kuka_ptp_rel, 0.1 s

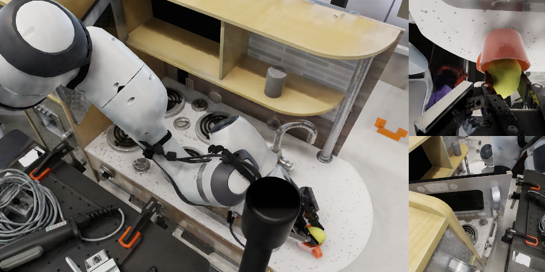R joints 19 86 -48 -97 12 175 85, 568 -407 55, 7 -72 -69, 100 9 1, 34. Camera 153 -405 812, 51 38 -77, 60 -80 0

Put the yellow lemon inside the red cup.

PTP_REL {A1 0.06, A2 -0.02, A3 0.01, A4 -0.08, A5 -0.02, A6 0.02, A7 0.04}
GRIP(0.0)
